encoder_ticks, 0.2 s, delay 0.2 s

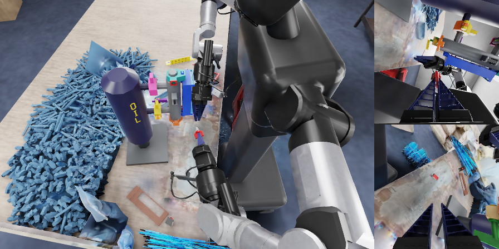R joints -46 -77 82 -138 -38 19 -138, 205 -35 128, 8 76 -65, 64 46 62, 20. L joints -33 94 -77 -119 15 -47 -46, 217 113 241, 16 -97 -18, 33 -12 94, 7. Camera 278 469 887, -3 -53 -85, -100 5 0
1525,1170,2982,472,1618,2264,478,20,1675,3120,1177,691,2216,1509,1523,7

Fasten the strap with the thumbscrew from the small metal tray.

1497,1156,3005,462,1689,2270,466,21,1620,3179,1196,670,2232,1461,1369,0
